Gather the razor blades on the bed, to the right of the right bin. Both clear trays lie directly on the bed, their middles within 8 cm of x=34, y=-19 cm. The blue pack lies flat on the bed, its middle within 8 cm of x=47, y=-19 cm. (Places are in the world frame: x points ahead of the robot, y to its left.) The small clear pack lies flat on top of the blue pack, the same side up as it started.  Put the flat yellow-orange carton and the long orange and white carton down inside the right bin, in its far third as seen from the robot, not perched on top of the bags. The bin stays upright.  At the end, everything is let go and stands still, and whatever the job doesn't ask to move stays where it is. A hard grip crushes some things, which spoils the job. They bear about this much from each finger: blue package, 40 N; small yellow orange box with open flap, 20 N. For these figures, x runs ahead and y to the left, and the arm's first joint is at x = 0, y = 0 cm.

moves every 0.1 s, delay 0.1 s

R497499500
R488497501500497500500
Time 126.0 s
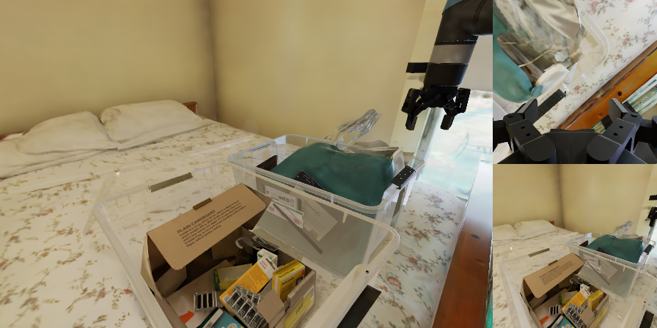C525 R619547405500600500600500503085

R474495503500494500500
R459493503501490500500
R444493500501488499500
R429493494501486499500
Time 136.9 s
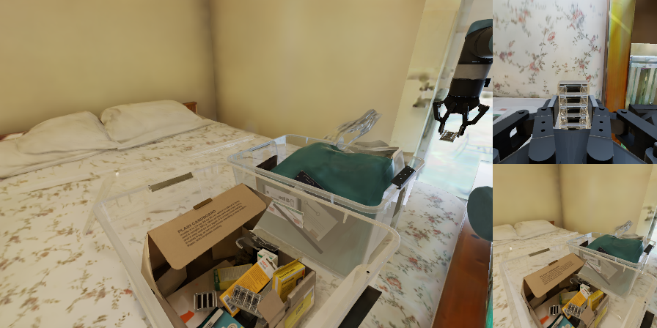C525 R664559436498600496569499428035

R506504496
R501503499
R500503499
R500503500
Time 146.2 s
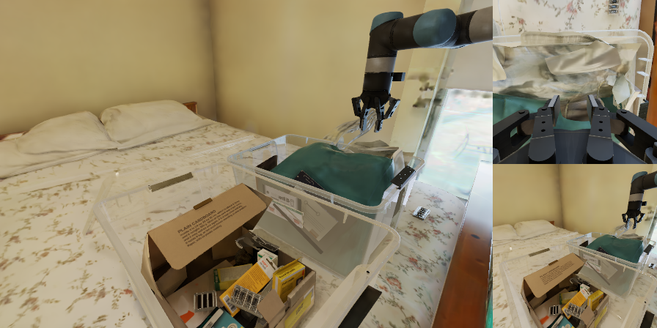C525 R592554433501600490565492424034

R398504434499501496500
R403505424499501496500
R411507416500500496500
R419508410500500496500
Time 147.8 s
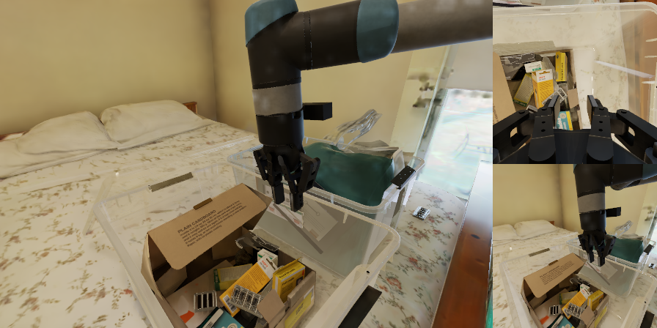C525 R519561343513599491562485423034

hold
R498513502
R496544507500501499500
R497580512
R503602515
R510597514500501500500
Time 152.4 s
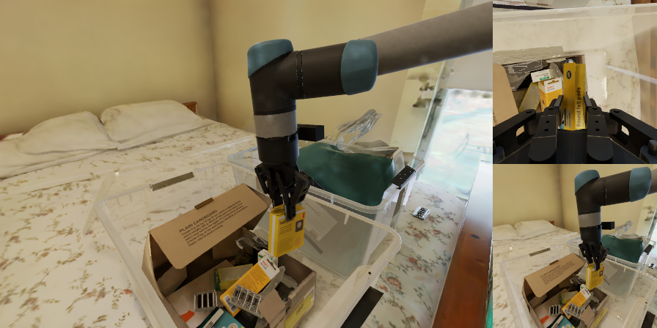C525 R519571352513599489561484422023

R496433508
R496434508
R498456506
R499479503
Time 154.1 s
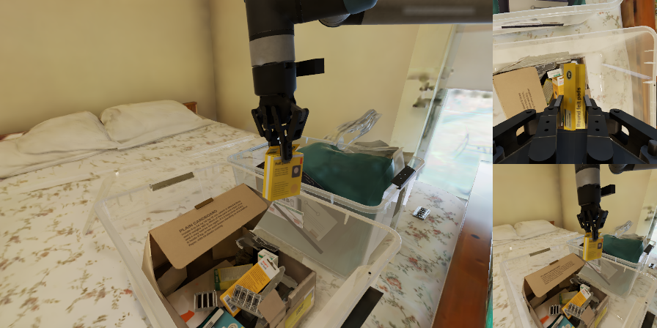C525 R517545362511599490554485417023

R505504640504544494500
R520507658505550493500
R518507604502533495500
R529508605503533494500
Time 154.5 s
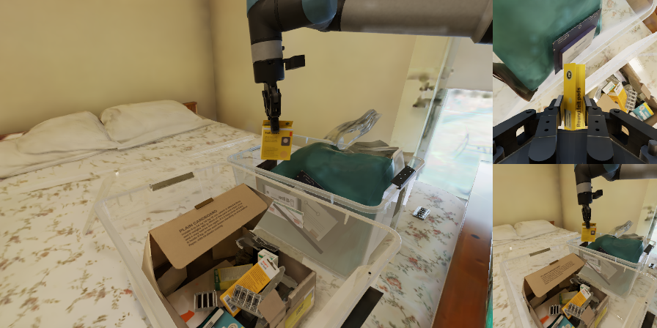C525 R520545411512599489502488401023

R542509615503538494500
R538509601503533494500
R543510587501530495500
R548510583501529495500
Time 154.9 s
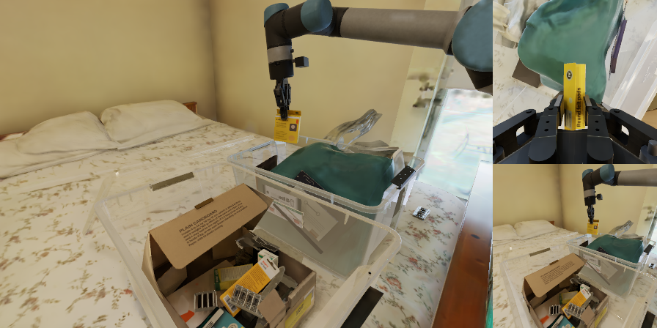C525 R532546447513598487462493408023

R559510596502534495500
R540509558501521496500
R518506525500509498500
R504506506
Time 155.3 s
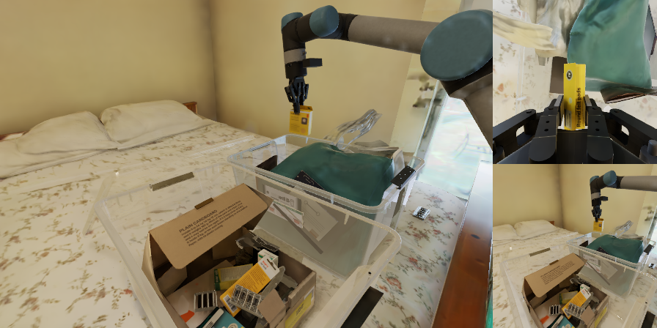C525 R549548474513598485434498425023

R499505501
R499505501
R499505501
R500505500
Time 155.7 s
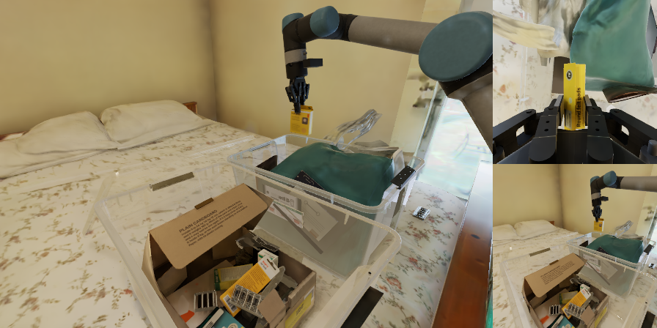C525 R549548474514598485434498425023

R500503500
hold
hold
hold
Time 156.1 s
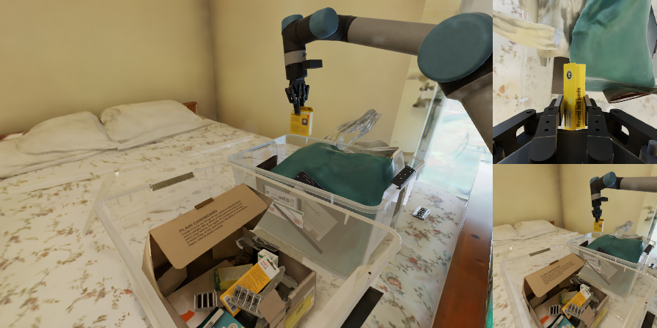C525 R549549474514598485434498425023

hold
R498509502
R492532508
R486563514501499500500
R481592516501497499500
R482611512501497499500
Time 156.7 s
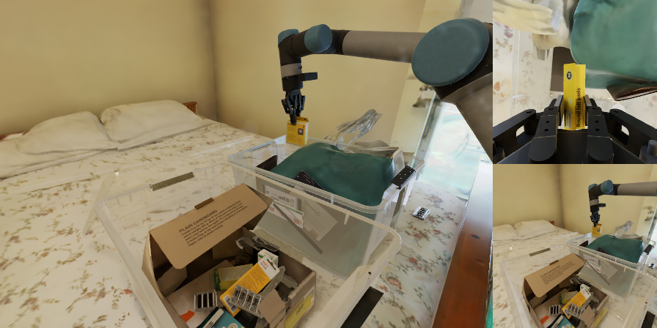C525 R546563478514598486434498425023

R485620506501496499500
R490618499501497500500
R495606493501497500500
R499585490
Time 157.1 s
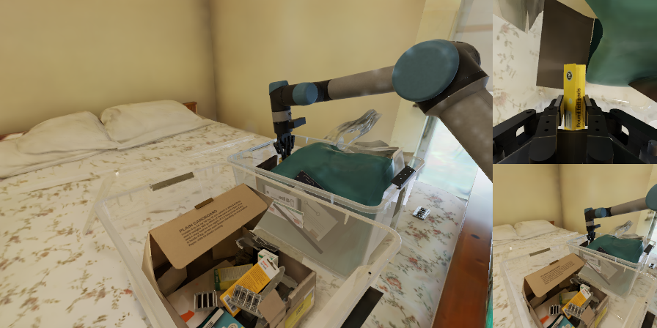C525 R541605480515598488437500422023

R501554491500498500500
R500525495
R500507498
R500502498
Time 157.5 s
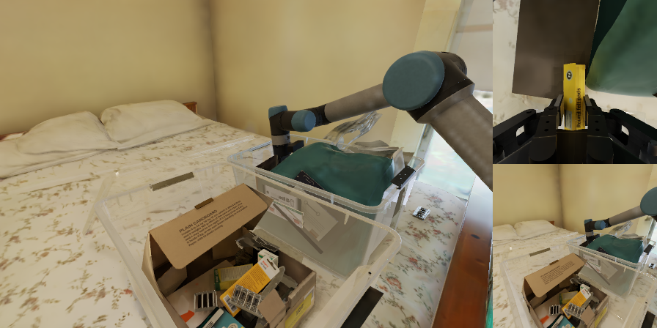C525 R541624478515598488438500421023

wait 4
R500501500
R500502500
R500503500
R500502500
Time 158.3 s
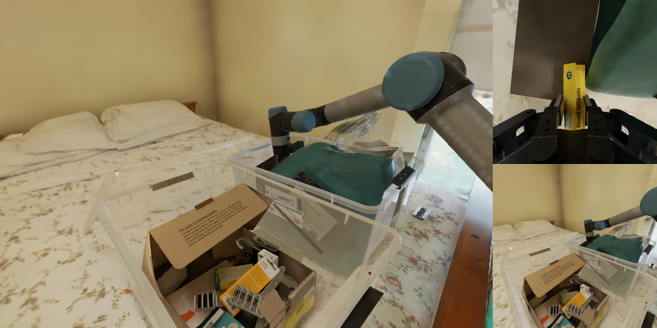C525 R541624478515598488439500421023

R500503500
R500503500
R500504500
R500503500
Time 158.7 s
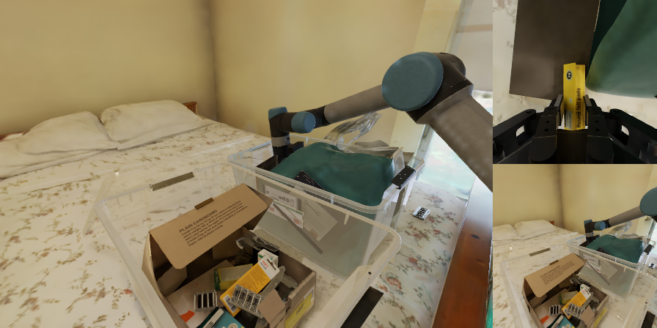C525 R541625478515598488439500421023

R500503500
R500503500
R500504500
R500504500
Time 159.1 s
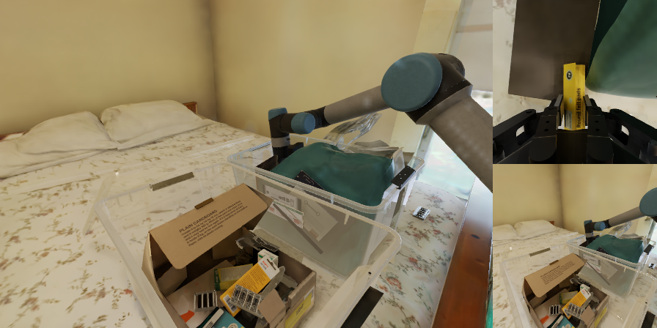C525 R541626478515598488439500421023

R500504499
R500503499
R500500500
hold
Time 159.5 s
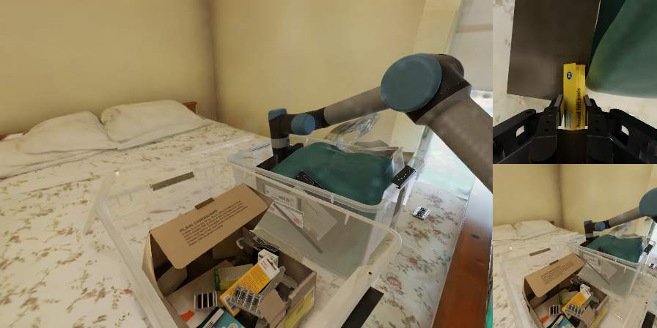C525 R541627478515598488439500421023

hold
hold
R500501500500500500511
R500501500500500500511
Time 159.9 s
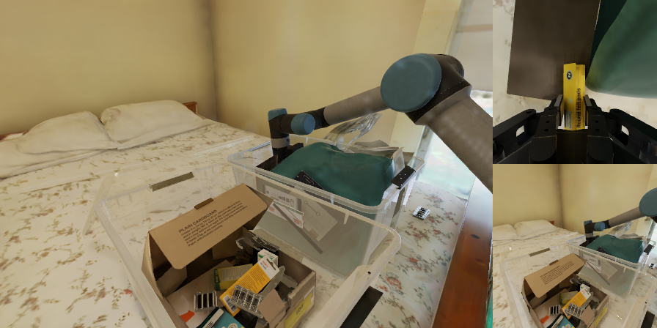C525 R541626478515598488439500421023

R500501500500500500510
hold
hold
hold
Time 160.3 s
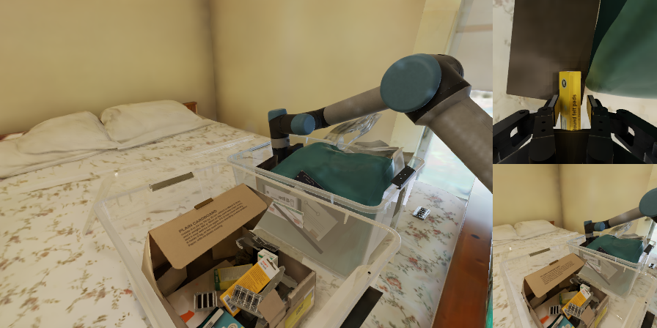C525 R541627478515598488439500421034

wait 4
R500485500
R500470500
R501448500
R503436501
R504428501501500501513
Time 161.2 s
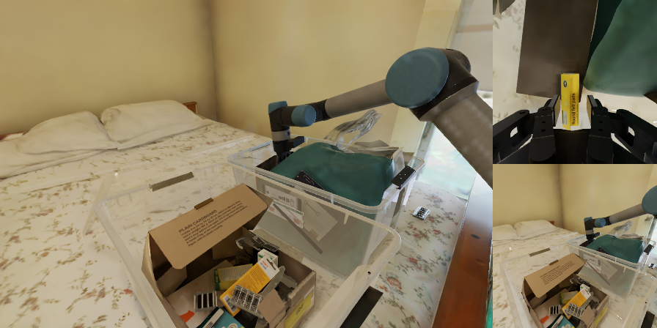C525 R542616477516598487439500421034

R504428501501500501513
R504427501501500501513
R505427501
R505427501
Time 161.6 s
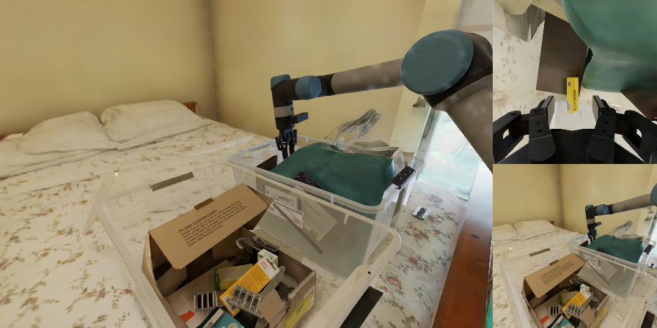C525 R543592477516598488439500421047

R505427501
R505427501
R506427501
R504451501
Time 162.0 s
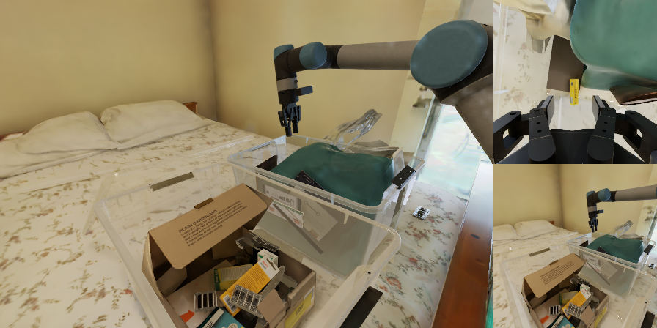C525 R545568477516598487439500421047

R503476501
R502494501
R501494501
R501494501
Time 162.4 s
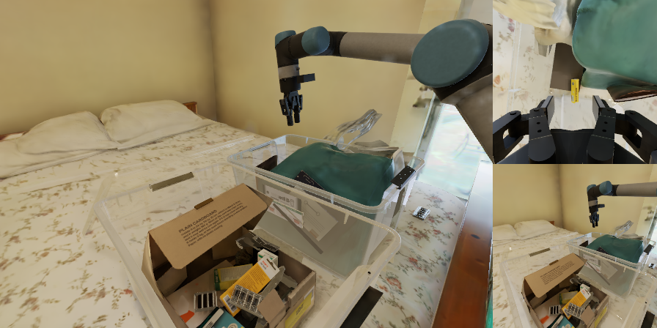C525 R545560477515598488439500421047

R501494500
R501496500
R500497500
hold
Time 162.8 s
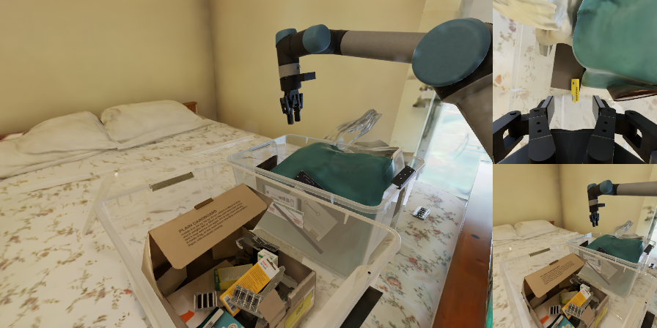C525 R545559477515598488439500421047

hold
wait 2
R493500492501499500500
R475500470503497500500
R450500436505495499500
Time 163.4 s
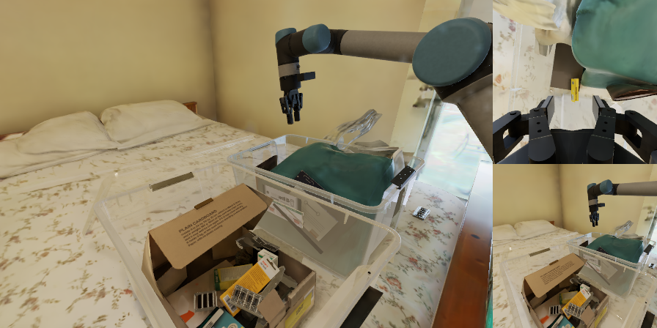C525 R544559475515598489439501420047

R430499399507492500500
R421500367509490501500
R450500406507492501500
R455501393507492502500
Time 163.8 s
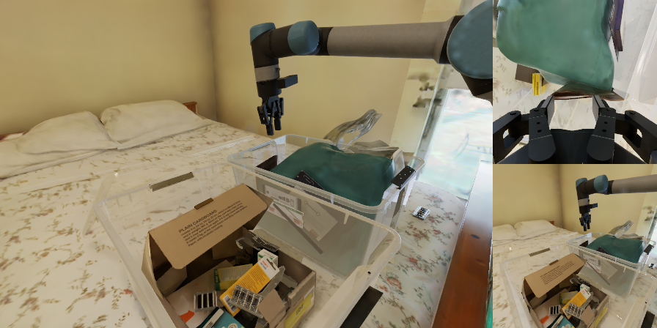C525 R520559439515599500448508415047

R458502369508490503500
R464501383507492503500
R478501383507492504500
R488502371507491506500
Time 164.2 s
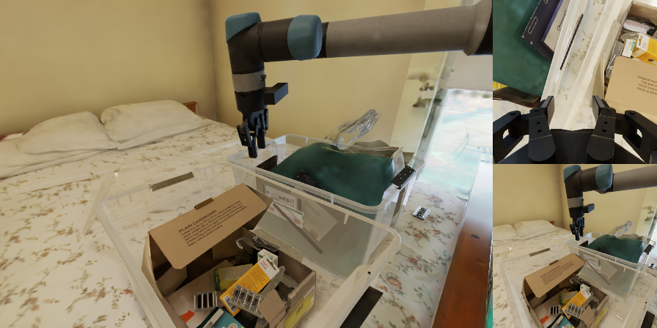C525 R508559401512599509456514411047

R491502387505492505500
R501501401504493505500
R508503406503494505500
R513503391504492506500
